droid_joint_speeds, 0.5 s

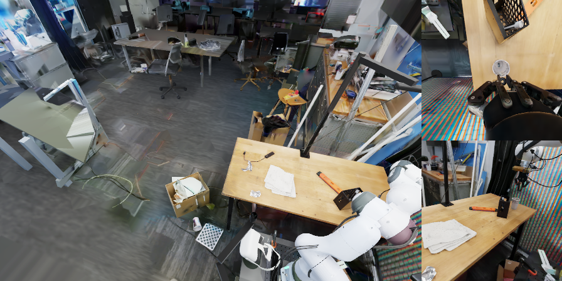R joints -43 26 0 -82 1 108 47, 512 -464 183, 0 1 -100, 100 1 0, 23. Camera -365 410 1286, 66 22 -72, 32 -95 0

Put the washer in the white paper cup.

[0.02, -0.01, -0.01, -0.02, -0.01, 0.01, 0.02, 1.00]
